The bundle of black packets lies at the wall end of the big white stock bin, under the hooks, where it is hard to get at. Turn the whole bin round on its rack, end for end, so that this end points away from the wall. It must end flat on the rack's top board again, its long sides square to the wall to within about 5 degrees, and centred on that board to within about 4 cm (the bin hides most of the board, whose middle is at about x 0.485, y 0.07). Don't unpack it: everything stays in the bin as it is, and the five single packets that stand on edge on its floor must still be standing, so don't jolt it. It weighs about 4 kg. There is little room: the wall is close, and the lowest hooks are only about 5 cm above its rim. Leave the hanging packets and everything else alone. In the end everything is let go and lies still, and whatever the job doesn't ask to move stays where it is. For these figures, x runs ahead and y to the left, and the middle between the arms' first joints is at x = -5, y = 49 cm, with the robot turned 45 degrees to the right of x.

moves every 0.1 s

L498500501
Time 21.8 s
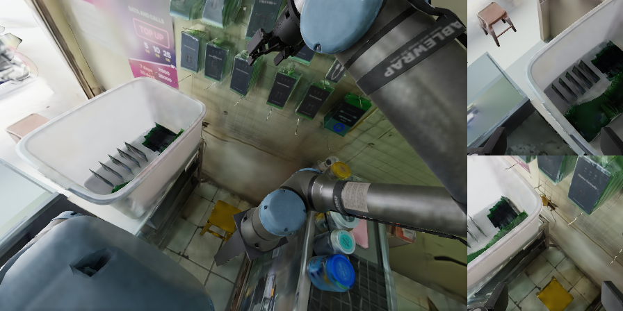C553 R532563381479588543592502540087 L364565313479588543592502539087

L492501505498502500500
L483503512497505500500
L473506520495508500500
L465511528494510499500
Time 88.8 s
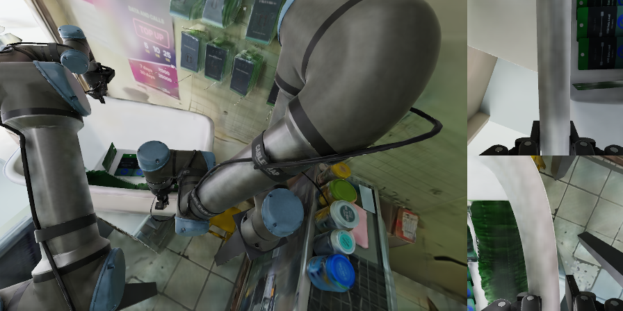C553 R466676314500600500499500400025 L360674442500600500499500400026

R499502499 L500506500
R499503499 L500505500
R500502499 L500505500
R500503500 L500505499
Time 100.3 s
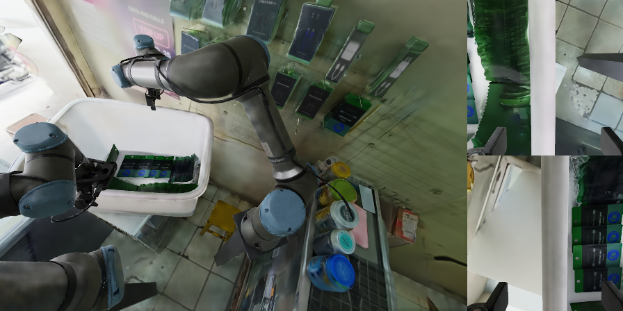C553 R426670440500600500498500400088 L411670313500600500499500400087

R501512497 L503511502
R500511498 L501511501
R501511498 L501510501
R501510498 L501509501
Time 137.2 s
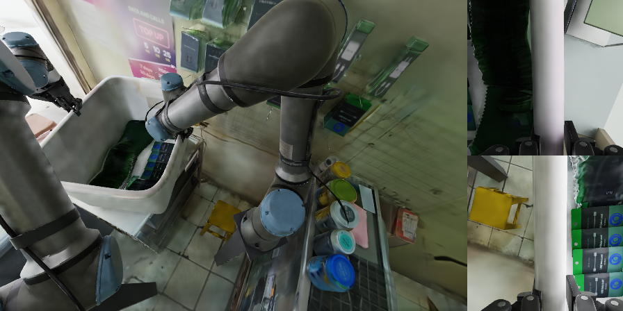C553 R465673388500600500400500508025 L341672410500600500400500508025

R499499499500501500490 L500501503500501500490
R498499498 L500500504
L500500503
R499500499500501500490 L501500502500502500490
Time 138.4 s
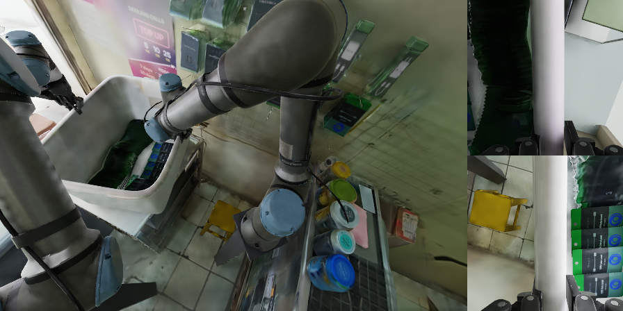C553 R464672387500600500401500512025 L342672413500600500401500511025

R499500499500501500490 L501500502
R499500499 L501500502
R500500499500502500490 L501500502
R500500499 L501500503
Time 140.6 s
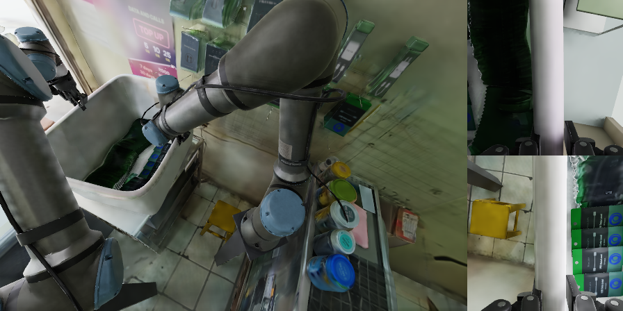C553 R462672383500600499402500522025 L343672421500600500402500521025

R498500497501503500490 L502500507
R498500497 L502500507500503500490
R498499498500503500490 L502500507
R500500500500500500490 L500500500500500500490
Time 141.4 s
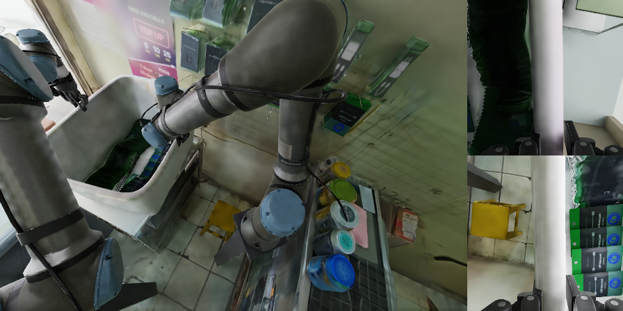C553 R462672382500600500403500523025 L343674421500600500403500523025

R504500508 L497497486
R503501506 L494495479
R505501508 L494493477
R506500513 L493494477
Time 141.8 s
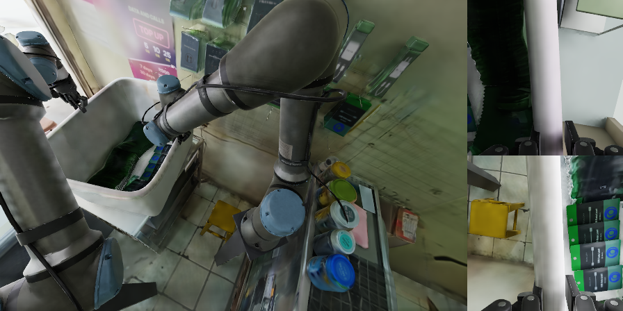C553 R463672384500600500403499523024 L343675420500600500403500523025

R508501513 L495493477
R509501516 L491492465
R512501521 L493493471
R505502509500501500475 L494497494
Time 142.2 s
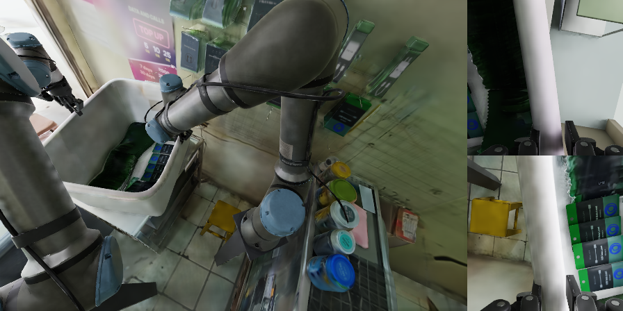C553 R465672387499600500403499523026 L342674412500600500403500523026

R510501516500501499475 L495498490
R507502508500501499540 L494498491500500501540
R509500513501501499540 L495498490500500500540
R503501501500500499540 L494499498500499501540
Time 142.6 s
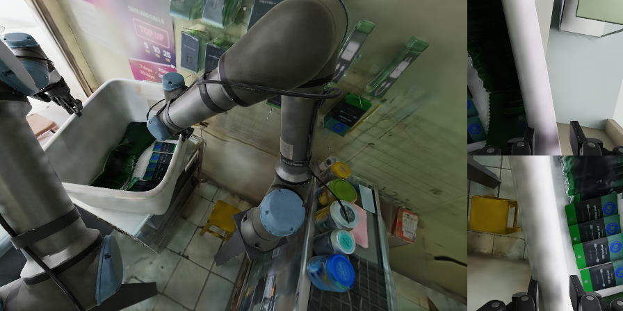C553 R466672390499600501403499523039 L341673411499600501403499523042

R505501503500501499540 L497500498500499500540
R502502500499500499540 L500502498499500500539
R502502500499500500530 L501502498499500500526
R501502500499500500518 L501502498499500500513
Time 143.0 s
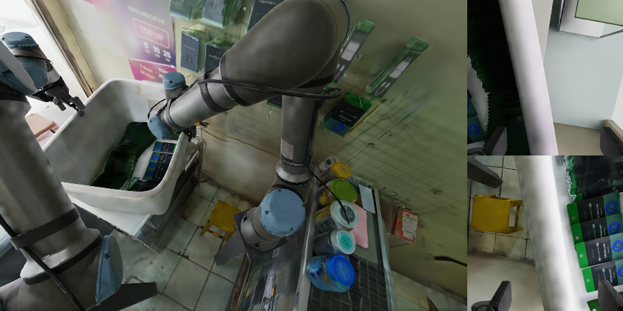C553 R467672390500600500403500523085 L340673410499600500403499523087

R501502500500501500505
R501502499
hold
hold
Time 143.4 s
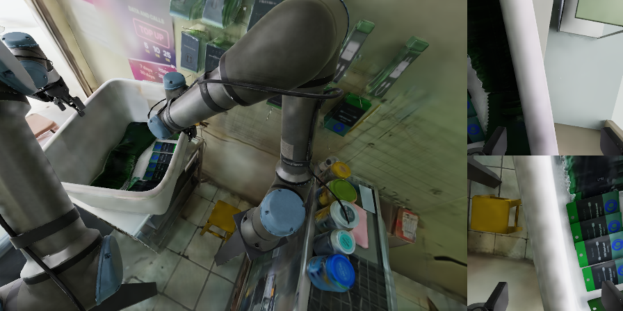C553 R467673391500600500403500524087 L340673410499600500403499522087

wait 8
R500503500500498500500 L500503500500499499500
R500506500500496500500 L501506500500497499500
R499508500500495500500 L502508501500496499500
R499507499500495500500 L500506501501496500500
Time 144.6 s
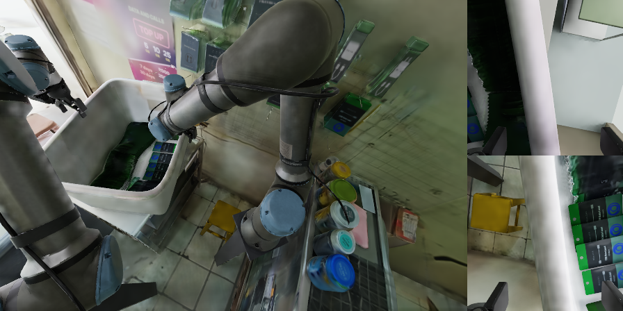C553 R467675390500600500402500520087 L341675410500600500402500519087

R499506499500496500500 L501506501501496500500
R499505500500496500500 L501505501501497500500
R499504500 L501504501500497500500
R499504500500497500500 L501505500
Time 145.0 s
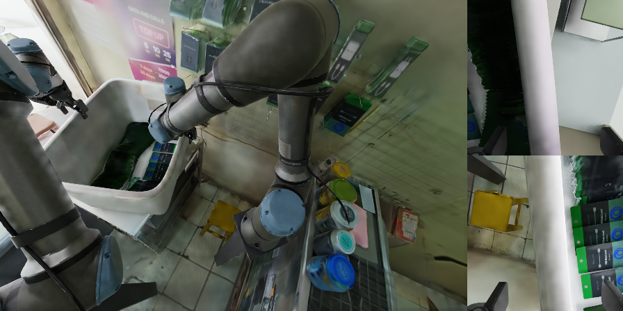C553 R467677390501600500401501516087 L341677410500600500401500515087

R499503500 L501504501500497500500
R499504500500497501500 L500503501
R499503500 L501503501
R499503500500498500500 L500503501500499500500
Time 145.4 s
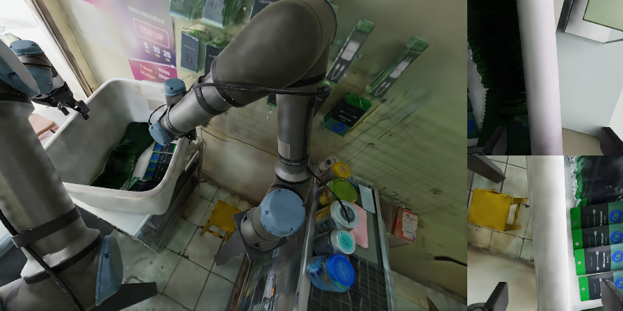C553 R466678390500600500401500513087 L342679410500600500401500513087

R500502501500498500500 L500503500
R500502501 L500502501500498500500
R498501501 L500501501
R500502501500499500500 L500502501501498500500
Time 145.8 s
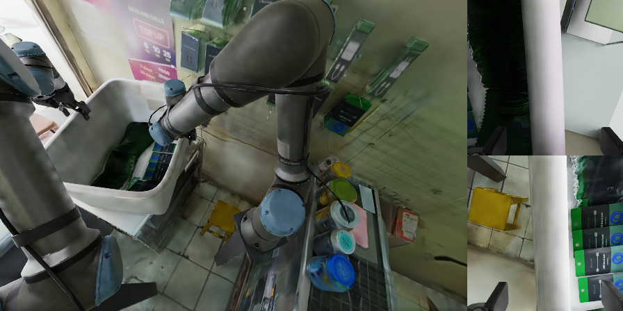C553 R466679390500600500401500511087 L342680410500600500401500511087

R500502500 L500502501
R500502500500498500500 L500502501500498500500
R499502501 L500502501
R499503501500498500500 L500502501500498500500
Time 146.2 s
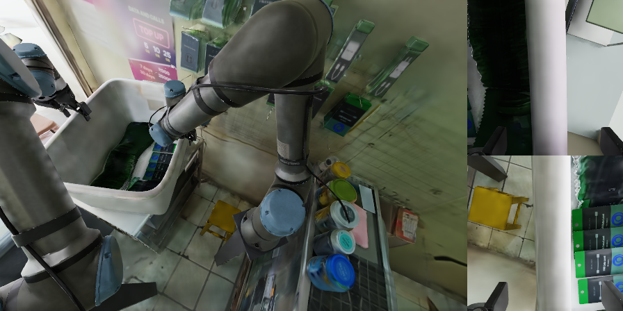C553 R466680389500600499400500509087 L342681410500600500400501509087

R499502500500498500500 L500502501
R498501501
hold
hold
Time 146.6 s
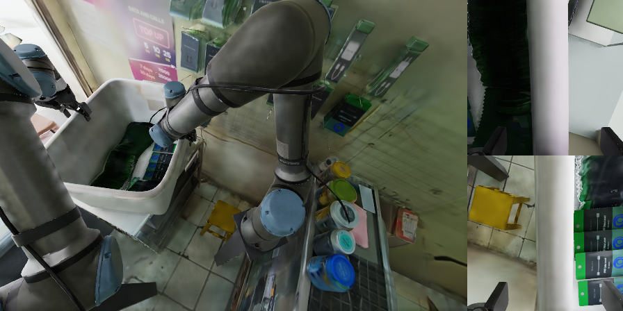C553 R467681389501600499400501508087 L342681410500600500400500508087

R498499501
R498499501
hold
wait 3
R497499501
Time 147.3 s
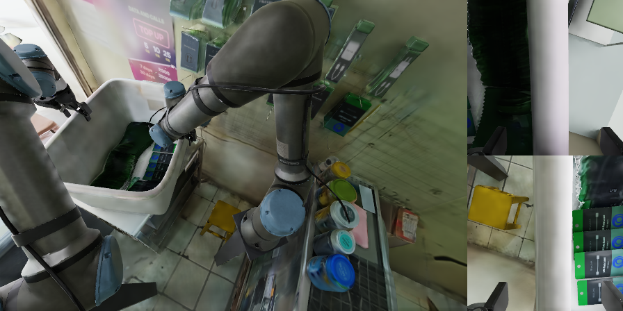C553 R466681389500600499400500508087 L342681410500600500400500508087

R498499501500499500460 L500500500500499500460
R499500500500499500460 L500500500500499500460
R501501500500500500460 L500500500500499500460
R500501500500500500460 L500500500500500500460
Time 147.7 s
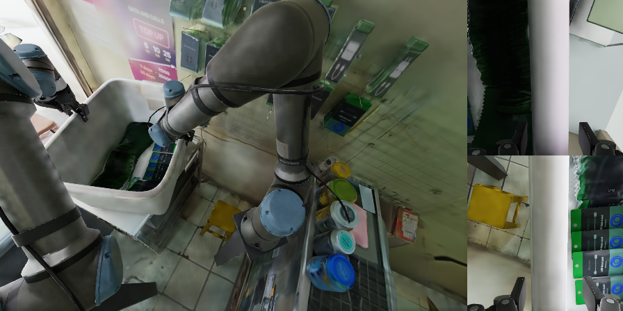C553 R465680390500600500400500507052 L342681410500600500400500507049

R501501499500500500460 L500500500500500500460
R501501499500500500460 L500500500500500500460
R501500499500500500463 L500500500500500500472
R501499499500500500475 L500500500500500500474
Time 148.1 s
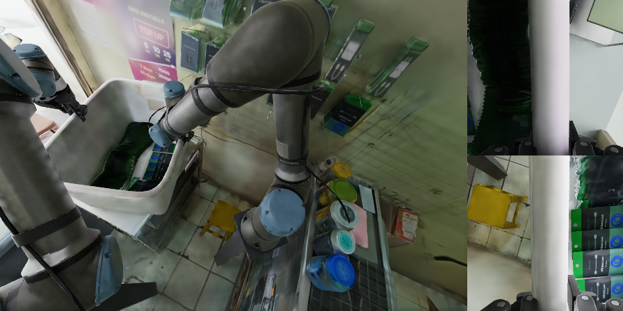C553 R465681390500600500400500507026 L342681410501600500400501507026

R501500499500500500475 L500500500500500500474
R501500499500500500475 L500500500500500500474
R501500500
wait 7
R501499499
R501498499 L500499500
R501497500 L500497500
R501496500 L500496500
R501494501 L500494500
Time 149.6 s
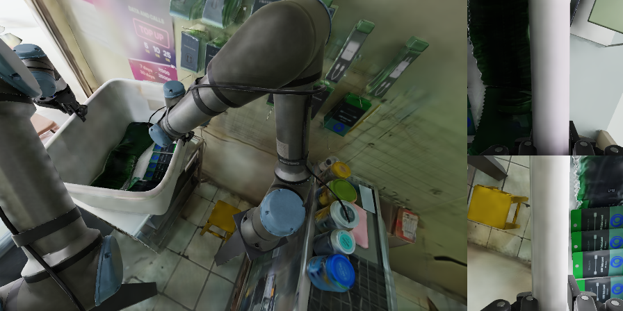C553 R466680389500600499400500507026 L343681410501600500400501507026

R500493501 L499492500
R500490501 L499488501
R499487502 L498484502
R499489502 L497485503
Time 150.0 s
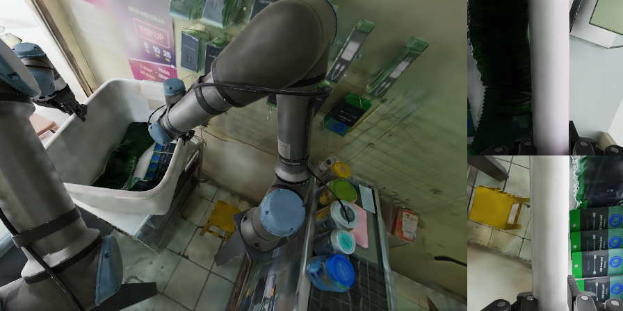C553 R466677389500600499400501507025 L343680409502600499400502507026

R498494503 L497488503
R498497503 L497490504
R498497503 L497490504
R498497503 L497491504
R498497503 L497491504
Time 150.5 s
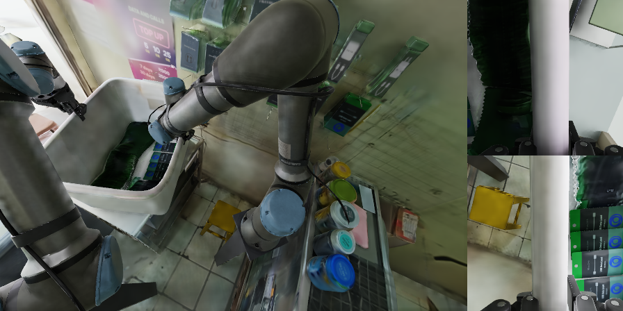C553 R466677389500600499400500507025 L343679409502600499400502507026

R498497503 L497493503
R499498502 L498494503
L498495502
L499497501
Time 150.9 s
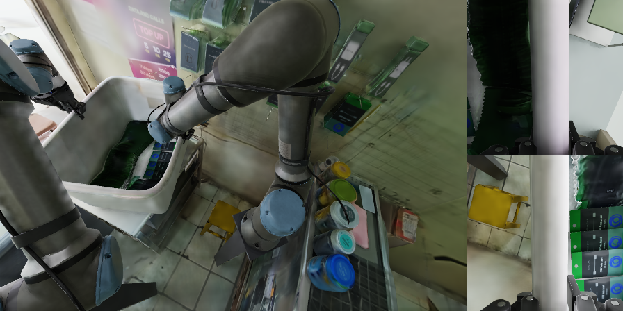C553 R466676390500600500400500507025 L343677410501600500400501507026

hold
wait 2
R500500499 L499500502
R500500498500501500490 L499500503500501500490
R499500497 L499500505
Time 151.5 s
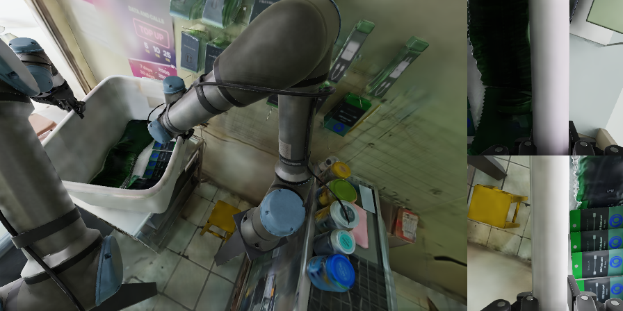C553 R465676390499600500400499508025 L343676411501600500400501508026

R500501496500502499490 L500502503500502500490
R501502496 L501503503
R501502496 L501503503
R501502497499501500490 L501503503499501500490
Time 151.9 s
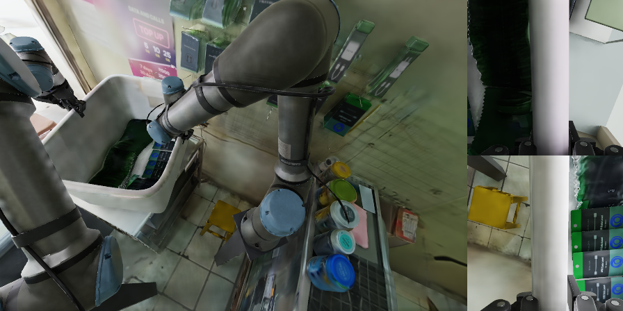C553 R465676389500600500400500509026 L342676412500600501400500510026

R501502496 L501504502
R501502495 L501504502499502500490
R501502496500501499490 L501504501
R501501496 L501503502
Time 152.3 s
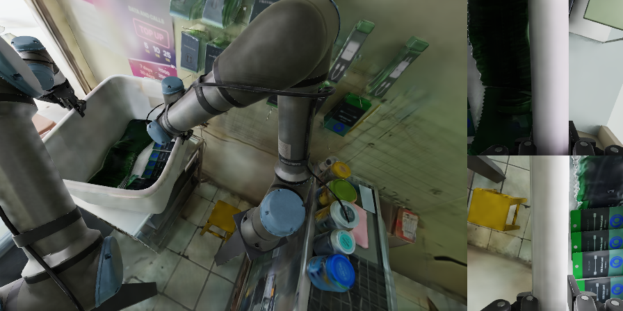C553 R465676388500600500401500511026 L342676413500600500401500511026

R501501497 L501503502
R501501497500501500490 L501504502500501500490
R501502496 L501504502
R501502495 L501504502
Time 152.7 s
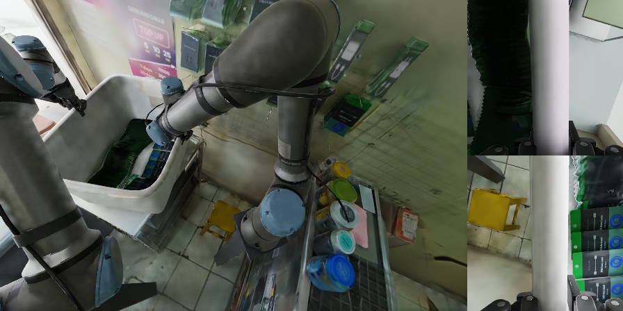C553 R464676388500600500401500512025 L342676414500600501401500512026

R502502496499501500490 L502504501499501499490
R501502497 L501504501
R501502497 L501503500
R502502498 L501504500
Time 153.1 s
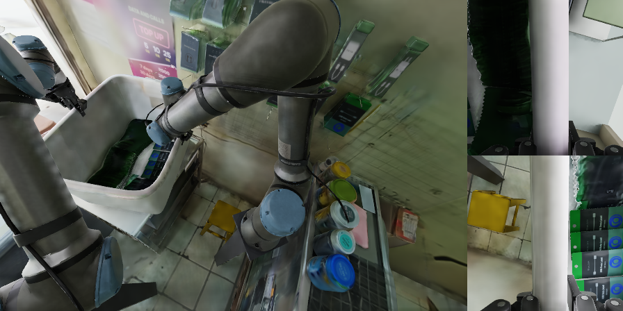C553 R464676387499600500401499513025 L343676415500600500401500513026

R502502498 L501503500
R502502498 L501503500
R502502498 L501503499
R502502498 L501502499
R501501499 L500502499
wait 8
R501501498 L500502501
R500501497500501499490 L500502503500501500490
R500501496 L500501504
R500501496500502499490 L500501504500502500490
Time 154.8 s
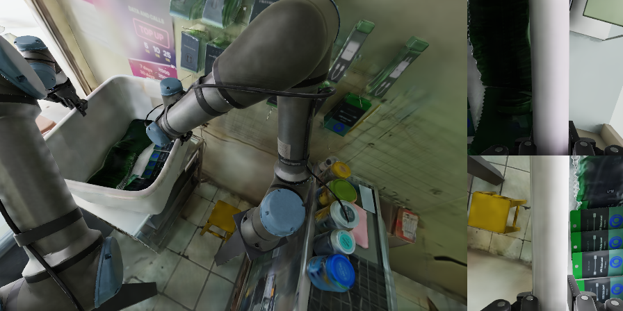C553 R464676387500600500401500514025 L343677415500600500401500514026

R500501497 L501501503
R500501497 L501501503
R501501497500501500490 L501501502500501500490
R501501497 L501501503
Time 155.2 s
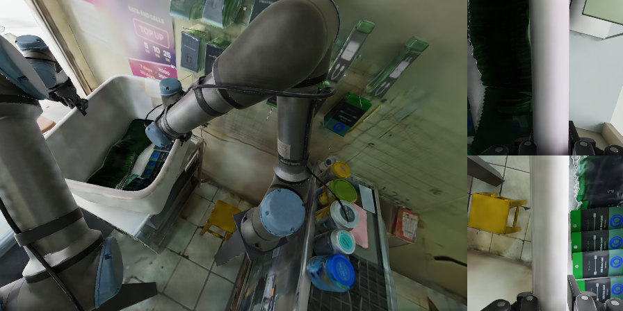C553 R464676386500600500401500515025 L343677416500600500401500515026

R500501497 L501502503
R500500498 L500501503500501500490
R500500497500501500490 L500501502
R500500497 L500501503
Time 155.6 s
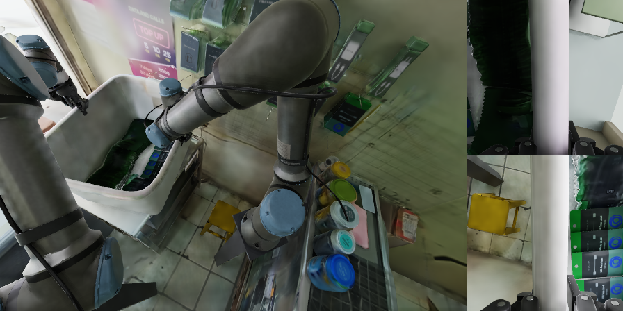C553 R464676385500600500401500516025 L343677417500600500401500517026

R500501497 L500502503500501500490
R500501497500501499490 L500501503
R500501497 L500501503500502500490
R500501497 L501501503
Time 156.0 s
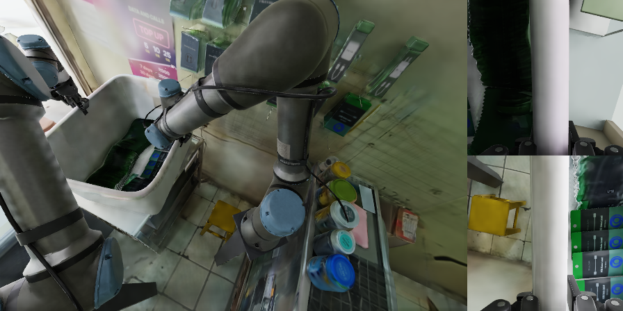C553 R463676385500600500402500518025 L343677418500600500402500518026

hold
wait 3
R500500498499501500490 L500501501
R499500497 L500500503500501500490
R499500496500502500490 L500500504
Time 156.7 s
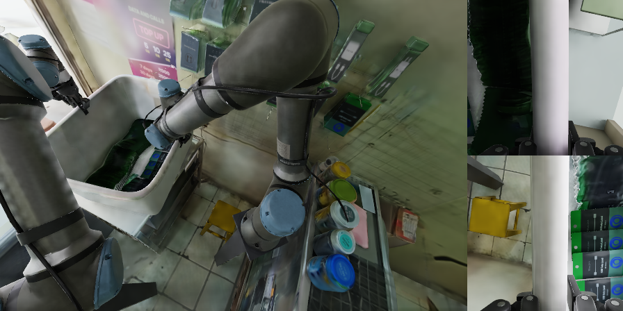C553 R463676384500600499402500519025 L344677419500600500402500519025

R498500497 L500500504500502500490
R499500498500502500490 L500500504
R500500498 L501501503
R500500498 L501501503500501500490
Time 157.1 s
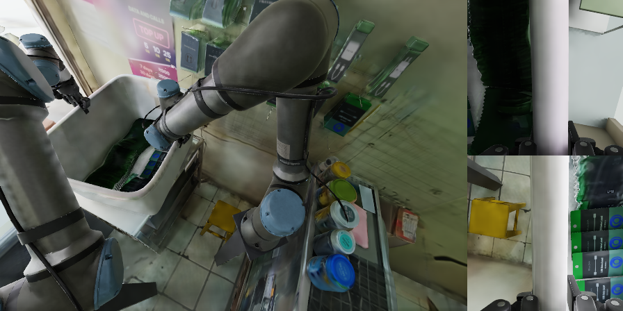C553 R463676383500600500402500521025 L344677420501600500402501521025

R499500498 L500501503
R499500497500501500490 L500501503500502500490
R499500497 L500501502
R499500498 L500500502
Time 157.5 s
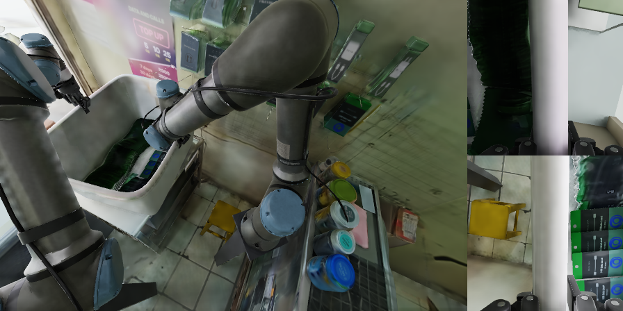C553 R462676383500600500402500522025 L344677421500600500403500522026

R500501498500501500490 L500501502
R499501498 L500501503
R499501498500502500490 L500501503500501500490
R500500498 L501501503
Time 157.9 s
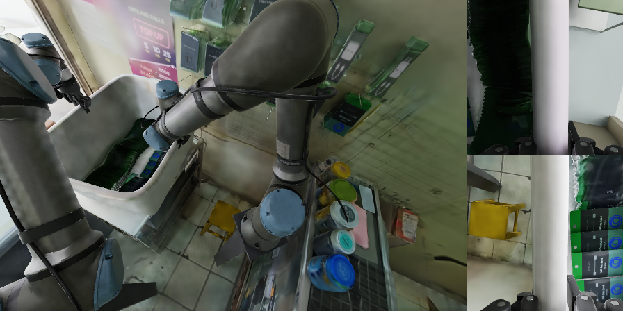C553 R462676382500600500403500523025 L344677422500600500403500523025

R500500498 L501500503
R500500498 L501501501
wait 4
R500501498 L500501502500501500490
R499501497500501500490 L501501503500502500490
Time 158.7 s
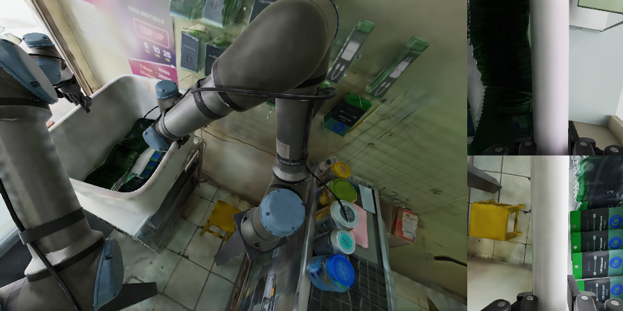C553 R462676382500600500403500524025 L344677423500600500403500524026

R499500497500502500490 L501500504
R499500498 L500499504
R499500498 L500499504500502500490
R499500498500501500490 L500500503
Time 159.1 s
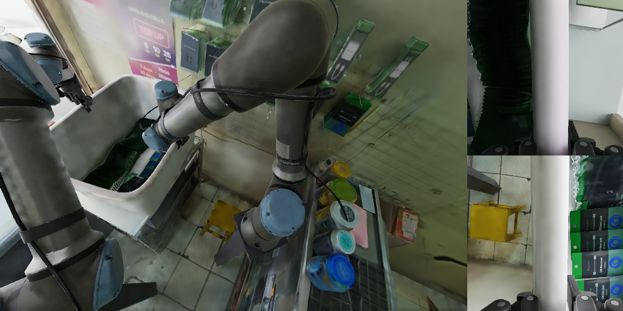C553 R461676381500600500403500525025 L344677424500600500403500526026

R499500498 L500499503
R500500499500502500490 L501500503
R499500498 L501500503500501500490
L500500503
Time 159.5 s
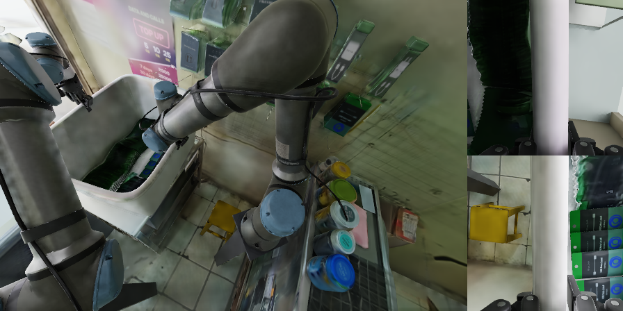C553 R461676380500600500404500527025 L345677425500600500404500527026

R499500498 L500499503
R499500499500501500490 L500499503500501500490
R499500498 L500499503
R499500498 L500499503500502500490
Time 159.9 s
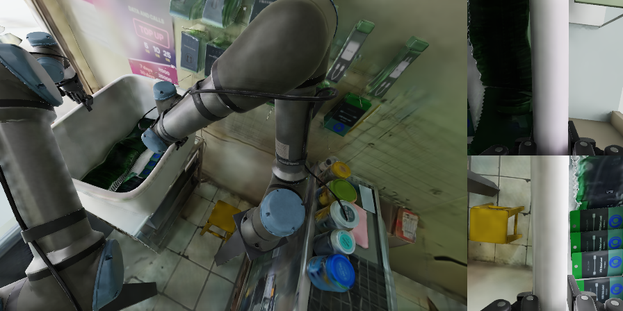C553 R461676380500600500404500528025 L345677426500600500404500528026

R499500498500501500490 L500500503
L501499503
hold
hold
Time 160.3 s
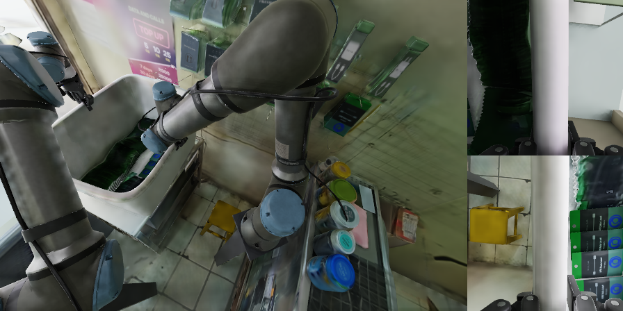C553 R460676379500600500404500529025 L345677427500600500404500529026

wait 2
R499501499500501500490 L500500502500501500490
R499501498 L500500503
R498501497500502500490 L501500504500502500490
R499500498 L501500503
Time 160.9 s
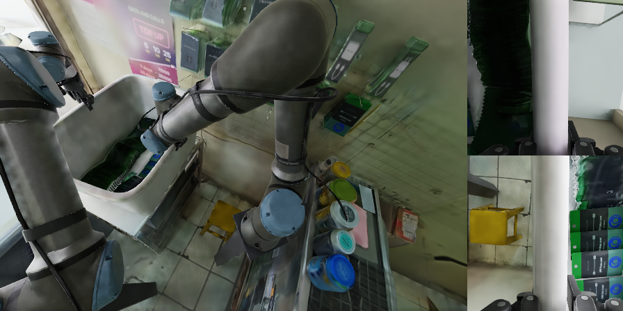C553 R460676379500600500405500530025 L345677428500600500405500530025

R499500498500502500490 L500500503500502500490
R499500498 L500500503
R499500498 L500500503
R499500498500501500490 L500500503500501500490
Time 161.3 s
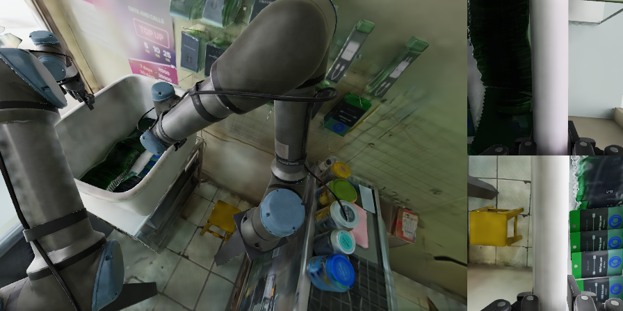C553 R459676378500600500405500531025 L345677429501600500405501532025

R499500498 L500500503
R499500498500502500490 L500499502
R499500499 L500499502501501500490
R499500499 L500499502
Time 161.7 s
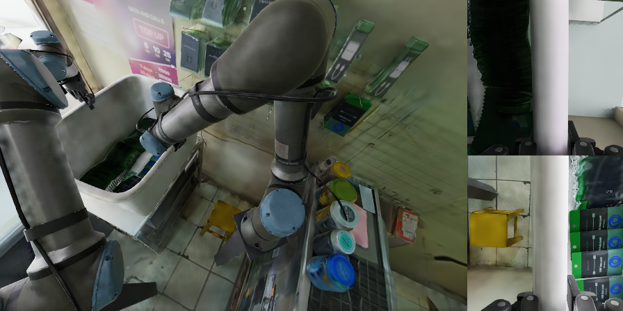C553 R459676378500600500406500533025 L346677430501600500406501533025

R499500499 L500499503500502500490
R498501498500501500490 L500499503
R498500498 L500499503
R499500498500502500490 L500500502
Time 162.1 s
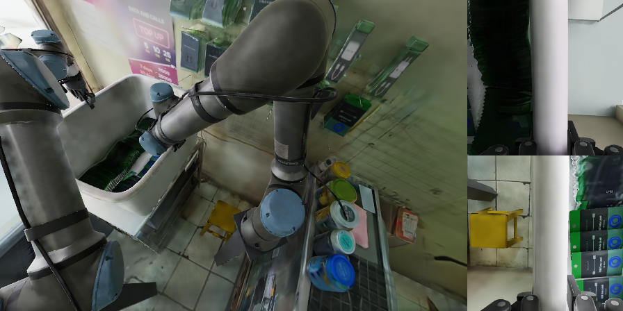C553 R459676377500600500406500534025 L346677431501600500406501534025

hold
hold
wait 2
R499500499 L499500502500501500490
R498500498500501500490 L500500503500502500490
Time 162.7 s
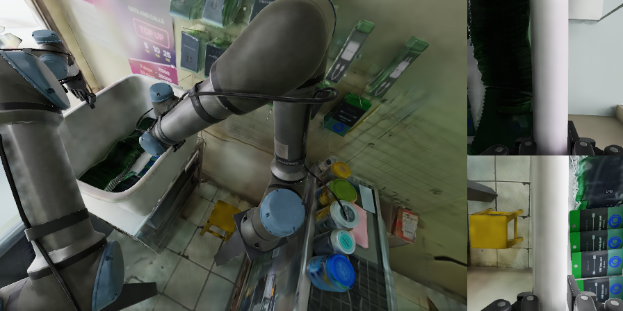C553 R458676377500600500406500535025 L346677431501600500406501535025

R498500498 L500500504
R499501498499502500490 L500500503501502501490
R499501498 L500500503
R498500498 L500499503
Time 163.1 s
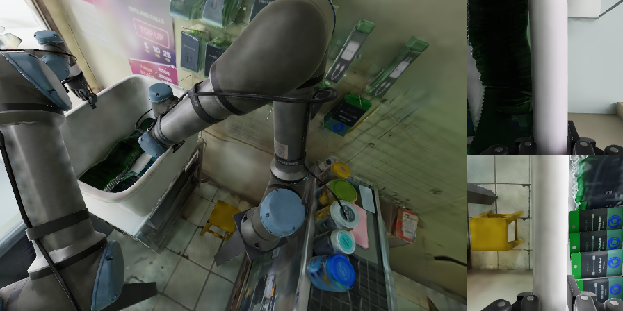C553 R458676376499600499407500536025 L347678432500600500407500537026

R498500499500501499490 L499498503500501500490
R498500499 L499499503
R498500499500502500490 L499499503
L499499503500501500490
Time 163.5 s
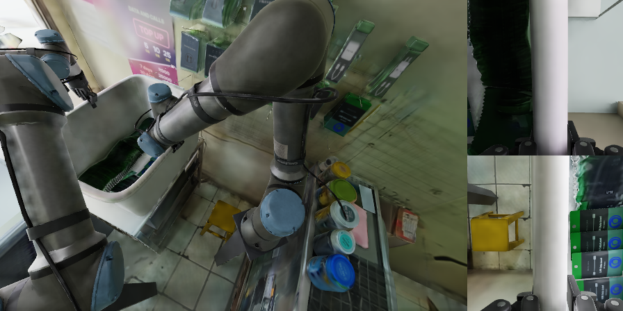C553 R458676375500600500407500538025 L347677433501600500407501538025

R498501499 L499499503
R499501498 L500500502
R499501498500501499490 L500500502500501500490
R499501498 L500500503
